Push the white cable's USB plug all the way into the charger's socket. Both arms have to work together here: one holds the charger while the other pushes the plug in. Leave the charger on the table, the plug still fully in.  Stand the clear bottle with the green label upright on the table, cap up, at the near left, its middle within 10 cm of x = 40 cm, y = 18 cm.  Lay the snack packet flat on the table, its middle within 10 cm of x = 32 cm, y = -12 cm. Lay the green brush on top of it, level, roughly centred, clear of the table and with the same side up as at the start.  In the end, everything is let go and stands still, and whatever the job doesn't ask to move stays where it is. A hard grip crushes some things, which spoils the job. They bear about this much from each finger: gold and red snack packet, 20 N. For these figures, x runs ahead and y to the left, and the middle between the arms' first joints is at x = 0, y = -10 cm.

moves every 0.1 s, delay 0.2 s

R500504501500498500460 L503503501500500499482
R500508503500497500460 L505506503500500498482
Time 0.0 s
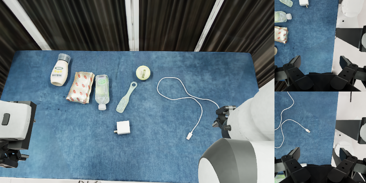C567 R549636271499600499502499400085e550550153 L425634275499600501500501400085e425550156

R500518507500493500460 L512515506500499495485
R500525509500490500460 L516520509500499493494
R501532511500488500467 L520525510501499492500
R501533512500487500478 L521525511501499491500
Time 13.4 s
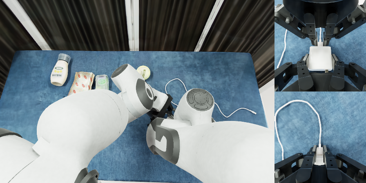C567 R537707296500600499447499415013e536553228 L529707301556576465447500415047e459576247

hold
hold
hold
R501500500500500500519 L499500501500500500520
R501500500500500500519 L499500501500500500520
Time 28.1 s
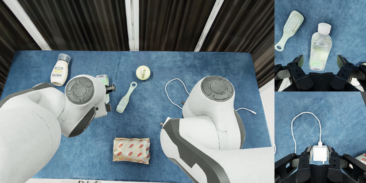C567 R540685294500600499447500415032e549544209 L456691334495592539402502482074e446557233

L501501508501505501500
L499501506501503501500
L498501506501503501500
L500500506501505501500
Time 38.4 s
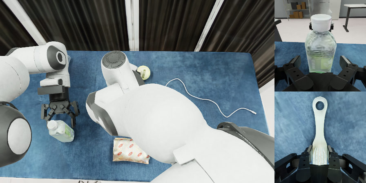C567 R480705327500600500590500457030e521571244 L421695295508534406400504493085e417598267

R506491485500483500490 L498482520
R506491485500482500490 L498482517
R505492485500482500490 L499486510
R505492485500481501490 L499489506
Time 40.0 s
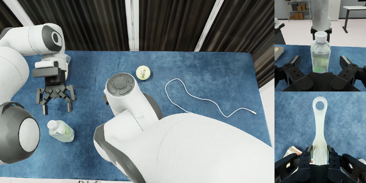C567 R487693300500600499581500559030e534553227 L420684306508534406400504493085e417604269

R506498485500481500490
R505498485500481501490
R506499484501482501490
R506499483500482500490
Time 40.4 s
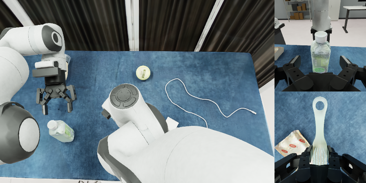C567 R490694293500600499561500579030e536551223 L420684306508534406400504493085e417604269

R505498484500482500490
R505498485500482500490
R505498486501483501490
R505499487501485501490
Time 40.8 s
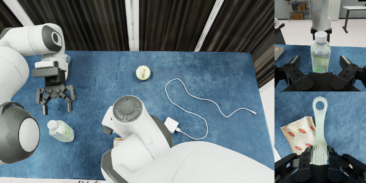C567 R492694285501600499537500593030e537549219 L420684306508534406400504493085e417604269

R504498491500489501490
R503498494500491500490
R501498495500492500490
R502499494500493500490
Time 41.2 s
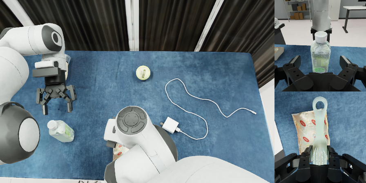C567 R494694280500600500517500599030e538547215 L420684306508534406400504493085e417604269

R502498495500493501490
R502498499500496501490
R501498499501497500490
R500498497501495500490
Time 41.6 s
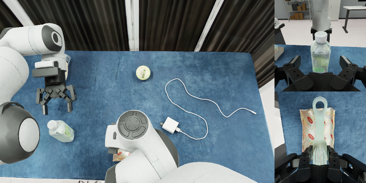C567 R495694277500600499507501600030e538547213 L420684306508534406400504493085e417604269

R501498498500496500490
R501498501
R500498503
R499499502
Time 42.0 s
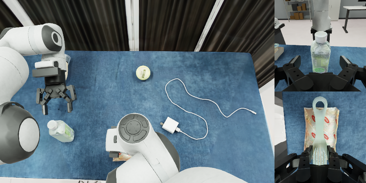C567 R495694276500600500502500600030e538546212 L420684306508534406400504493085e417604269

R499499502
R499499502
hold
hold
hold
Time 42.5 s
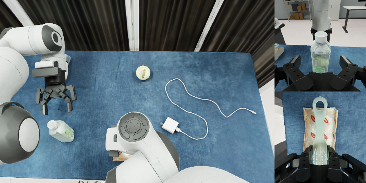C567 R495694276500600500502500600030e538546212 L420684306508534406400504493085e417604269

hold
R500502500
R501504500
R501507500
R501509501
R500510501
R500509501
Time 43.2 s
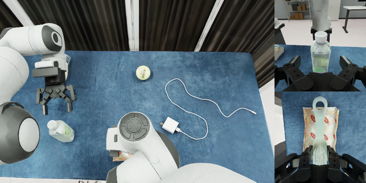C567 R495696276500600499502501600030e538547214 L420684306508534406400504493085e417604269

R500505501
R500502500
hold
hold
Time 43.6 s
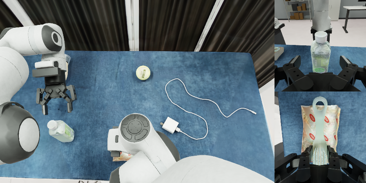C567 R495699276500600499502501600030e538548217 L420684306508534406400504493085e417604269

R500500500501500500522
R500500500501500500522
R500500500501500500522
R500500500500500500514
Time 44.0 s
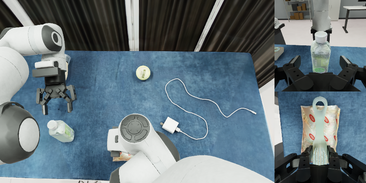C567 R495699276500600499502501600034e538548217 L420684306508534406400504493085e417604269

R500500500500500500505
hold
hold
hold
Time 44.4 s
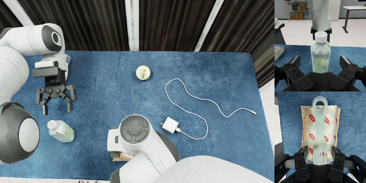C567 R495699276500600500502500600052e538548217 L420684306508534406400504493085e417604269

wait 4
R500496500
R500492500
R501483500
R502477500
R507471500500500500533
R510468499500500500533
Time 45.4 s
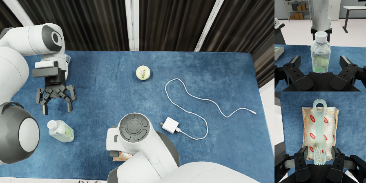C567 R495693276500600500502500600052e539546211 L420684306508534406400504493085e417604269

R515470499500500500530
R517472499500500500521
R514482500500500500512
R510488500
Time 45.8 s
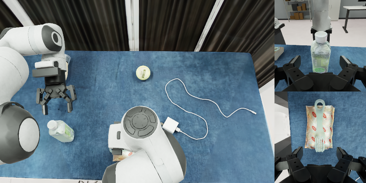C567 R499682276500600500502500600077e541543199 L420684306508534406400504493085e417604269

R503496499
R502499500
hold
hold
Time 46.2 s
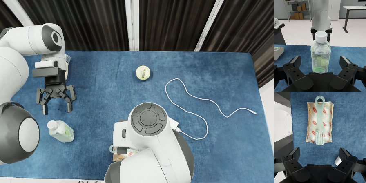C567 R502678276500600500502500600085e542543193 L420684306508534406400504493085e417604269

hold
hold
hold
hold
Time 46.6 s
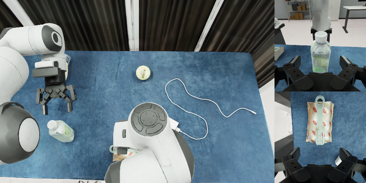C567 R502678276500600500502500600085e542543193 L420684306508534406400504493085e417604269

hold
hold
hold
hold
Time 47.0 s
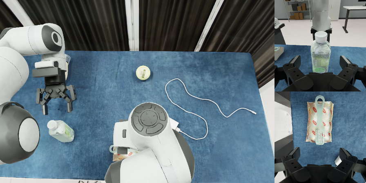C567 R502678276500600500502500600085e542543193 L420684306508534406400504493085e417604269

hold
hold
